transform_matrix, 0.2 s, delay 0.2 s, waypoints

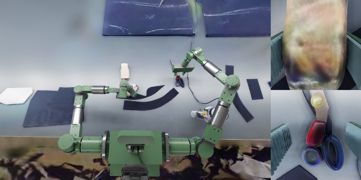R 568 -362 61, -6 0 -100, 6 -100 0, 63. L 431 32 25, 17 -20 -97, -75 -67 0, 53. Camera 47 1 1308, 29 0 -96, 1 -100 0
right matrix: 0.997 0.060 -0.057 0.568 0.060 -0.998 -0.002 -0.362 -0.057 -0.001 -0.998 0.061; gripper: 0.063
left matrix: 0.644 -0.746 0.170 0.431 -0.720 -0.666 -0.196 0.032 0.260 0.004 -0.966 0.025; gripper: 0.053

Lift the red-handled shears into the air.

right matrix: 0.997 0.062 -0.056 0.568 0.062 -0.998 -0.001 -0.362 -0.056 -0.003 -0.998 0.061
left matrix: 0.648 -0.743 0.168 0.430 -0.716 -0.669 -0.197 0.032 0.258 0.007 -0.966 0.025; gripper: 0.012
